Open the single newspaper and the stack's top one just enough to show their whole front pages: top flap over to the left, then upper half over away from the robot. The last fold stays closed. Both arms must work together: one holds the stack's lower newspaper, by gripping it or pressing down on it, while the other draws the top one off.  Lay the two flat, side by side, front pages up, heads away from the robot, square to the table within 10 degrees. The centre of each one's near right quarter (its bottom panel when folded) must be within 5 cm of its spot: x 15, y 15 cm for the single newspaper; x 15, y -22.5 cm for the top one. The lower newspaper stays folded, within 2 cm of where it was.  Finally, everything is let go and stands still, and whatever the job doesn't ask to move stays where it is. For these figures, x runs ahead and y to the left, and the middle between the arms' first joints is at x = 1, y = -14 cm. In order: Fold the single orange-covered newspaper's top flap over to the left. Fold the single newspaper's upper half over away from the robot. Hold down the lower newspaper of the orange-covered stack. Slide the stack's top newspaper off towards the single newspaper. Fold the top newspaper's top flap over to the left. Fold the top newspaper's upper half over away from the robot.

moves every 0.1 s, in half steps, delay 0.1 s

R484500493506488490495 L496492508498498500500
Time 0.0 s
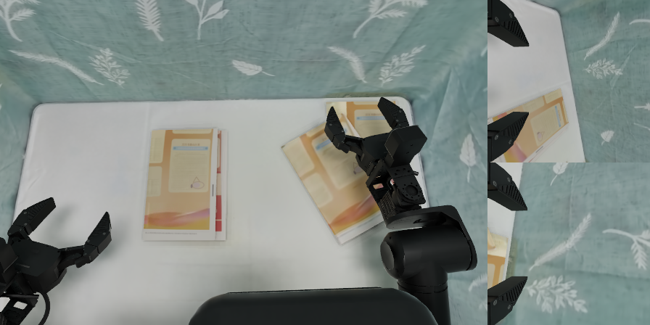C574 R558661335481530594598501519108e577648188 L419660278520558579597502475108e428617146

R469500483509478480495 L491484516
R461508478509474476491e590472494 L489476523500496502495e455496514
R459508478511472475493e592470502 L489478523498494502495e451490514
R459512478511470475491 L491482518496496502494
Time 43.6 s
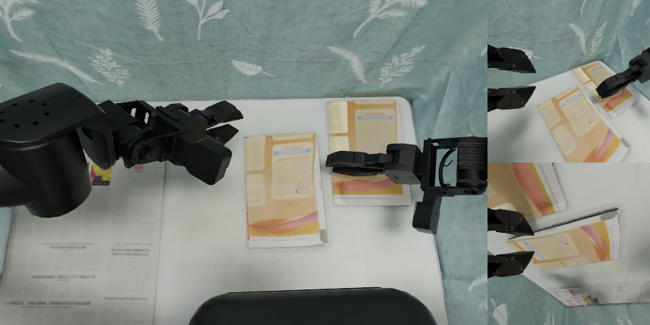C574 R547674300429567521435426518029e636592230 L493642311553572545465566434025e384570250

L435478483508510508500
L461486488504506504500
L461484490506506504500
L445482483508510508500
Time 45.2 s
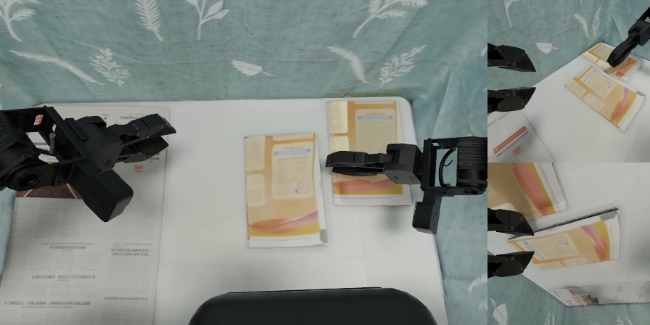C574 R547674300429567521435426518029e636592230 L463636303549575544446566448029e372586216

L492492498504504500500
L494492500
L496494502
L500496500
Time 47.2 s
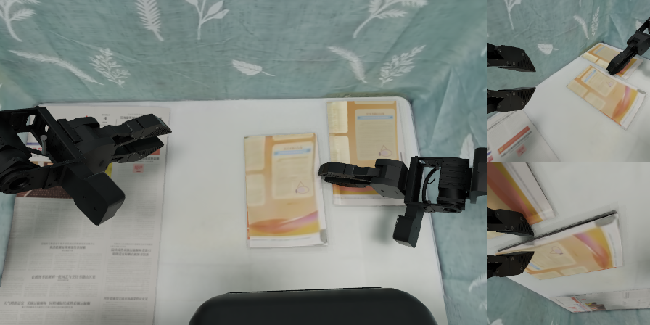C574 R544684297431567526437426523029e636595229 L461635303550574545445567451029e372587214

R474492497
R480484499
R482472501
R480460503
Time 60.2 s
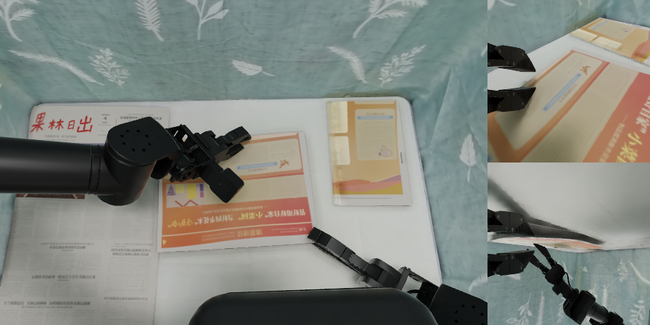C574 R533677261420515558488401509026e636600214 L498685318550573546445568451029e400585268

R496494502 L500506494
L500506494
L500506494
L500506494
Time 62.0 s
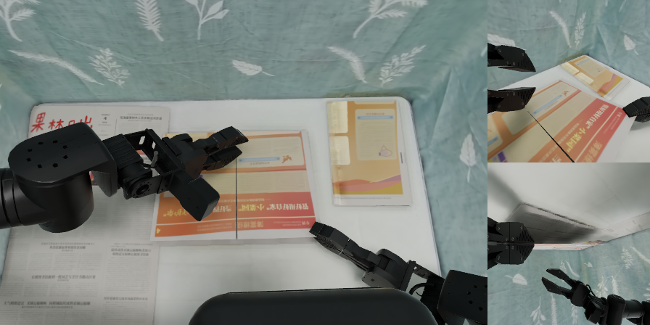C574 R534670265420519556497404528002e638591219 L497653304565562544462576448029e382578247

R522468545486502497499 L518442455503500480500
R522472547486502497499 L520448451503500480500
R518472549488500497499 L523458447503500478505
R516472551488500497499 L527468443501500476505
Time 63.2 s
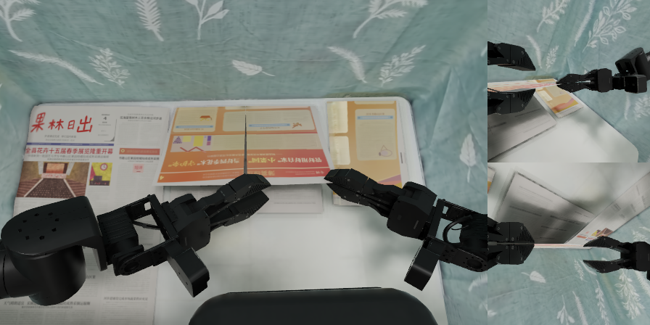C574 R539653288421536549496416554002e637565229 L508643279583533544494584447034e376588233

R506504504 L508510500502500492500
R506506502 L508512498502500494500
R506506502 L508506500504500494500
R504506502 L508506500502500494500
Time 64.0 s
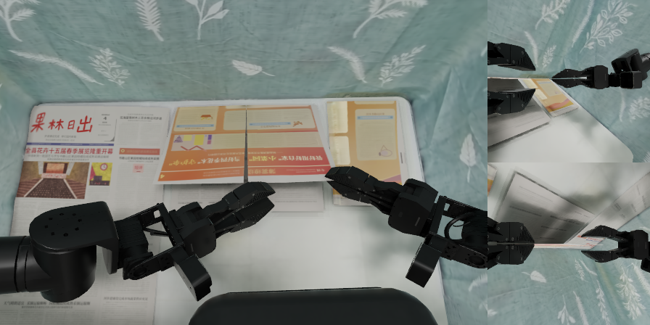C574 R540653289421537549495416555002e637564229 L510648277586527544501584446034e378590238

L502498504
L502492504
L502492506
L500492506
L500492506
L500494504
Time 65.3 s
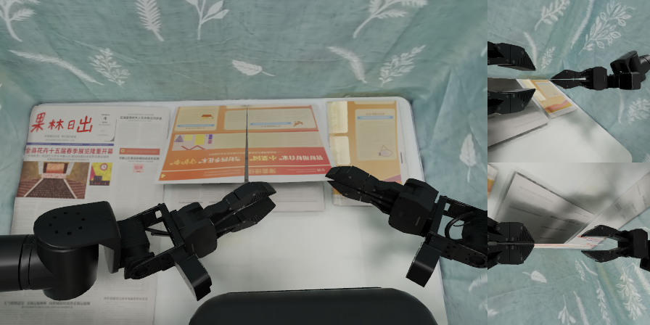C574 R540653289421537549495416555002e637564229 L511648278586525544503585447034e379591240

L506532548
L506532546
L505522526500500502466
L502508508500500500466
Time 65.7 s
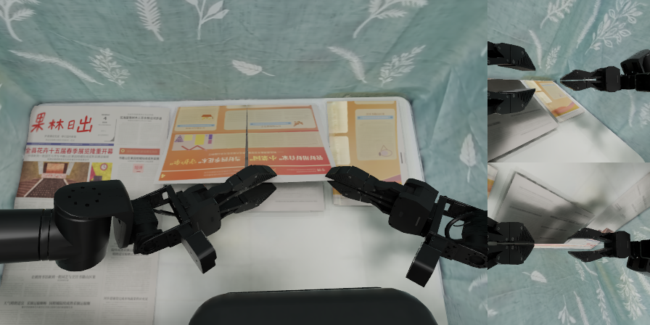C574 R540653289421537549495416555002e637564229 L512653287586525544503585447029e382591247

L502502498500500500477
L500502498498500500495
hold
hold
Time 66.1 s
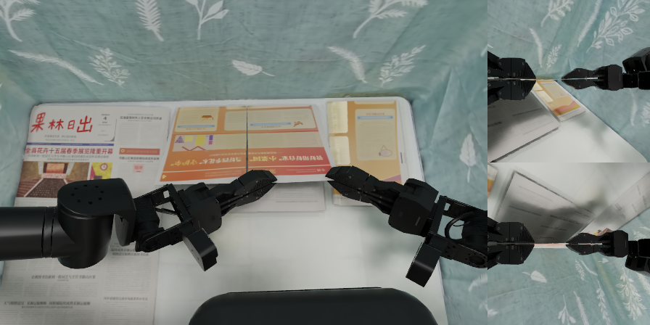C574 R540653289421537549495416555002e637564229 L512654287586525544502585447002e383591248

hold
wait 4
R500500500500500500529
R500500500500500500529
R500500500500500500523
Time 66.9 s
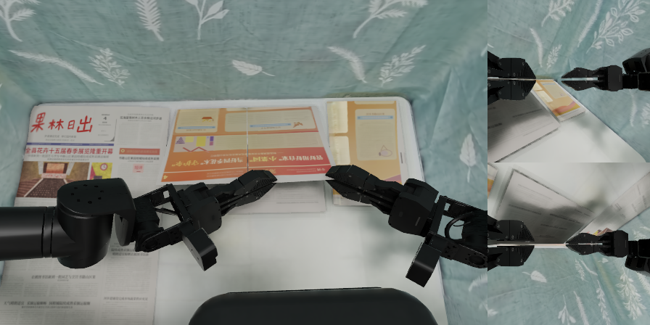C574 R540653289421537549495416555014e637564229 L512654287586525544503585447002e383591248

R500500500500500500509 L500504498
L500504498
hold
hold
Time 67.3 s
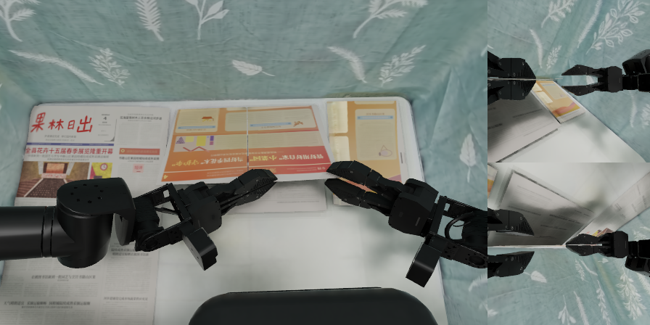C574 R540653289421537549495417555029e637564229 L512653287586525544503585447002e383591248

hold
R514494493
R527488485
R539482476
R547480472
R551484474500500498520 L500472498486500499499
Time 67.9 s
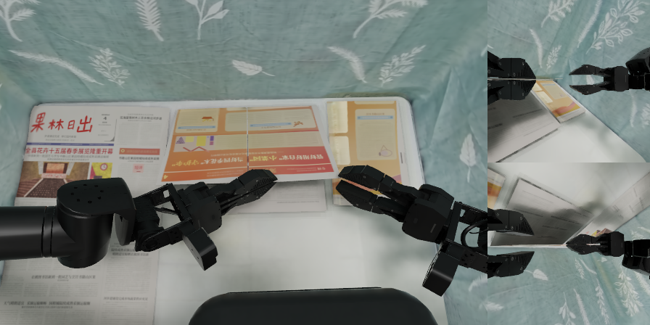C574 R546650285421536549495416555030e635557229 L512654287586525544503585447002e383591248

R553488479500500498520 L500442498470500499499
R536494490500500498515 L500444504482500497499
R537494488500500498526 L502444502482500497499
R547488482500500500522 L500440500468500498499
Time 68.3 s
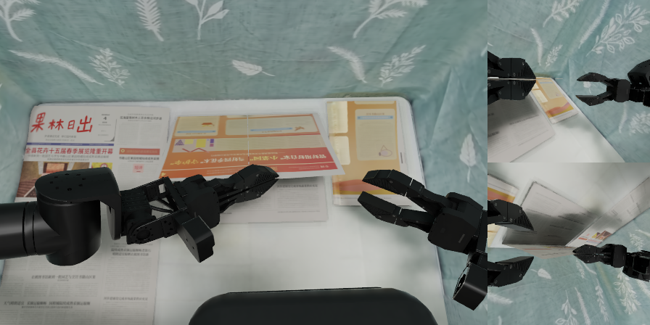C574 R554648281421537549494417555051e632549229 L512646286586532539503575433002e380587244

R536496490500502500516 L500430502468500496499
R512500499500502500506 L500436502468500496499
L500444500466500498499
L500450500466500498499
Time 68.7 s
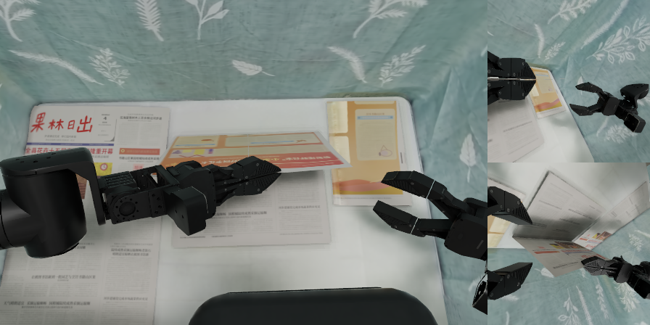C574 R560647279421537549494417555069e631546229 L512635286587540529504554416002e378583241

L500456502468502498499
L498462504468500498499
L498470506466500498499
L500474504466500498499
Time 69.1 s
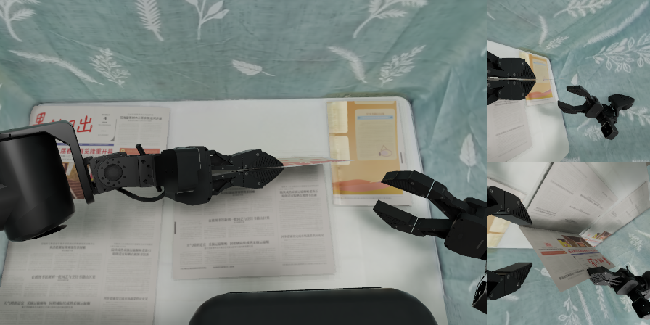C574 R560647279421537549494417555069e631546229 L512627285588545517504529404002e379579242

L500482508466500500499
L500488506464500500499
L499494516466500500499
L499498520466500500499
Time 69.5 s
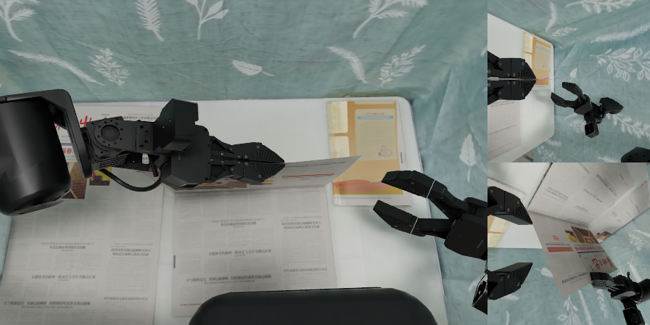C574 R560647279421537549495417555069e631546229 L512624285588547503503501400002e381576246

L498506546466498498499
L497514566466498498499
L497512552480498501499
L496514550482498501499
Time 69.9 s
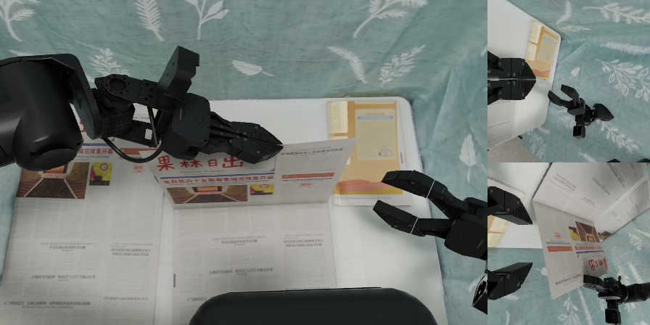C574 R560647279421537549495417555069e631546229 L512625293588546492503477403002e386575254

L499516552476498499499
L497522556480496499499
L498512534490498498499
L499510526490498498499
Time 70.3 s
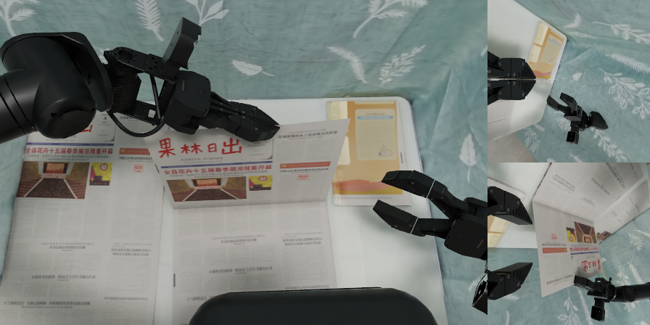C574 R560647279421537549495417555069e631546229 L511629302589544486503464407002e392575260

L501512526488500501499
L499514526488500501499
L499510524492498498499
L499508520494498498499
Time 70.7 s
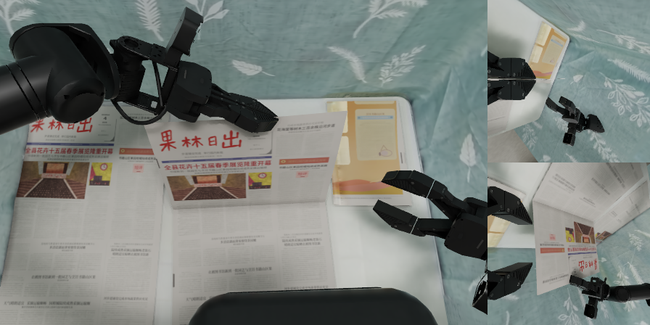C574 R560647279421537549495417555069e631546229 L511631306589542482503456410002e395576264

L501506514494500500499
L501506512494500500499
L499504512
L499504512496498500499
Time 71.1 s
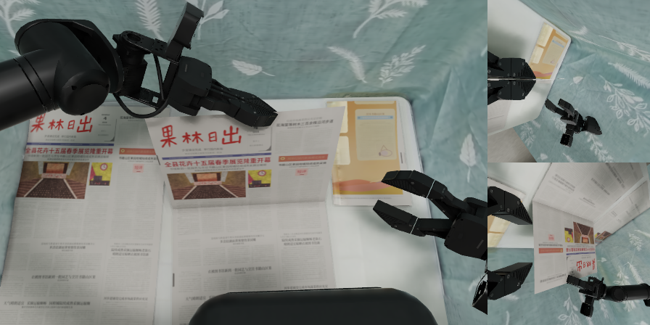C574 R559647279421537549495417555069e631546229 L511632309589541480503453412002e397577266

L501504512494498500499
L500502508
L500502504500500500531
L500500502500500500531
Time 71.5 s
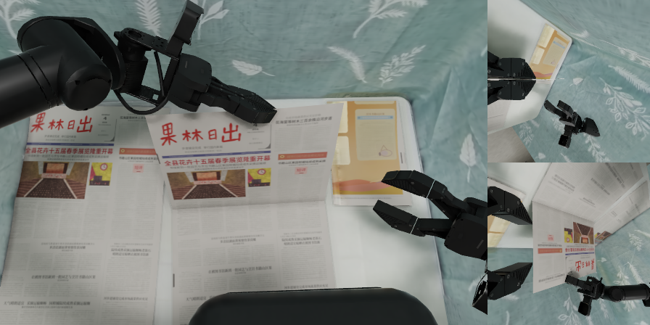C574 R559647279421537549495417555069e631546229 L511633311589541480503450413004e399577267

L502500502500500500524
L500500502500500498509
hold
hold
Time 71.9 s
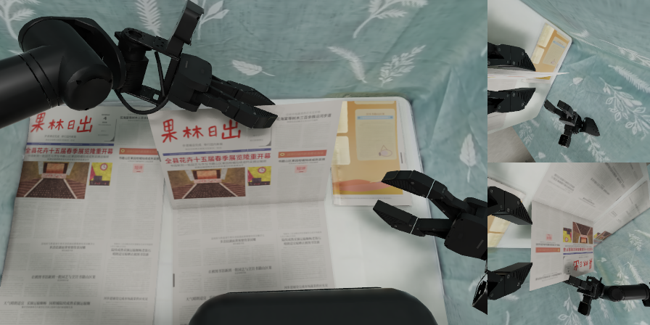C574 R559647279421537549495417555069e631546229 L511633310589541479503450413031e399577268

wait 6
L495476512
L487452527
L486434539502500500538
L486432539502500500538
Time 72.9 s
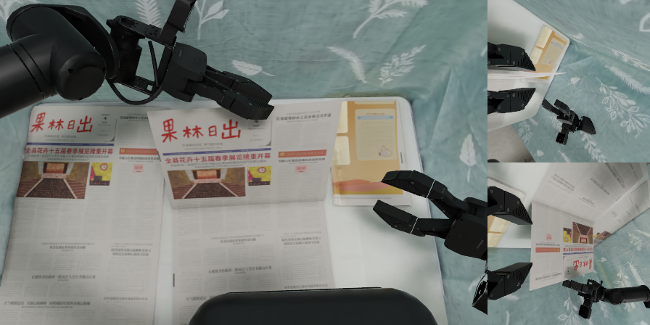C574 R559647279421537549495417555069e631546229 L509627314589540479503449414036e399575268

L491458524502498500528
L498484510500498500511
hold
hold
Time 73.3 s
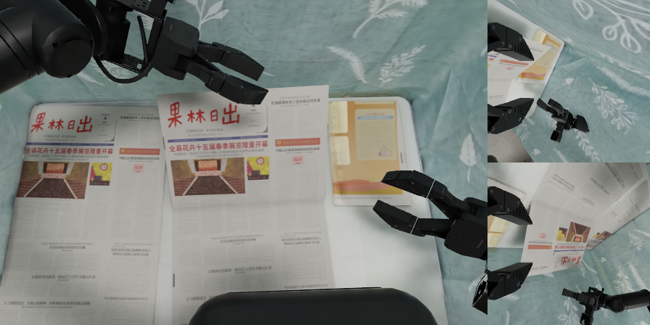C574 R559647279421537549495417555069e631546229 L507620318589540480503450413069e400572268

hold
hold
hold
hold
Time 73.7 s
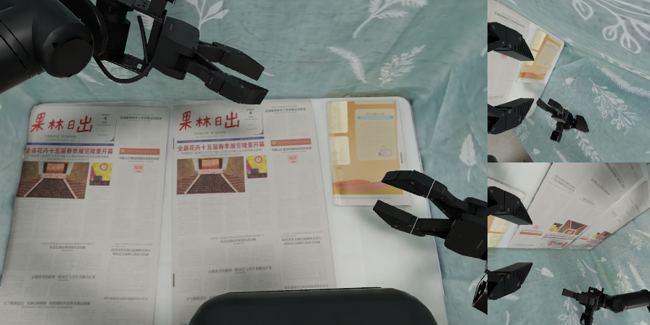C574 R559647279421537549495417555069e631546229 L508620318589540480503450414070e400572268

hold
hold
hold
hold
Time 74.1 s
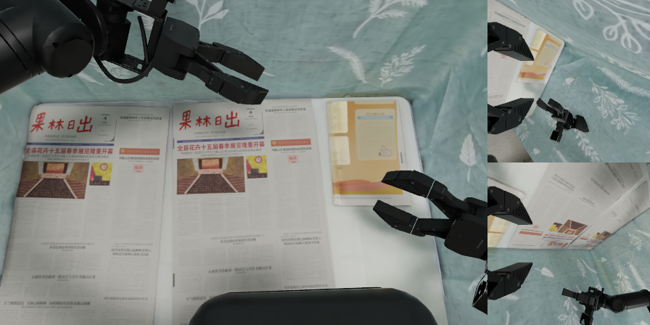C574 R559647279421537549495417555069e631546229 L508620318589540480503450414070e400572268

hold
hold
hold
hold
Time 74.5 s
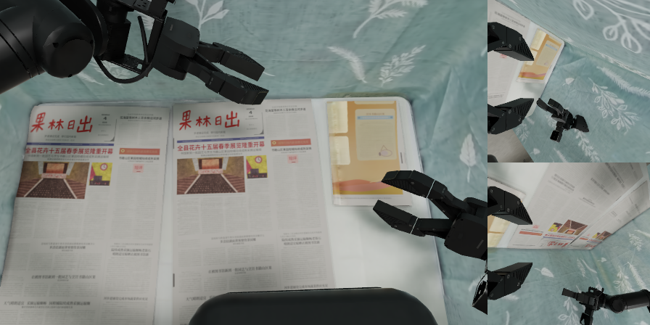C574 R559647279421537549495417555069e631546229 L508620318589540480503450414070e400572268

done
